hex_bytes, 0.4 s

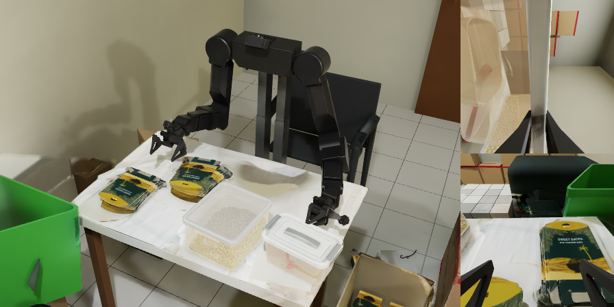R -270 1094 1587, -45 37 -81, -88 -1 48, 99. L 269 1141 1241, -61 1 -79, -1 -100 -1, 15. Camera 1263, 0 56 83, 100 0 0

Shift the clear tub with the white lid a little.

80080080080080080002A80280F8047F5803803F61
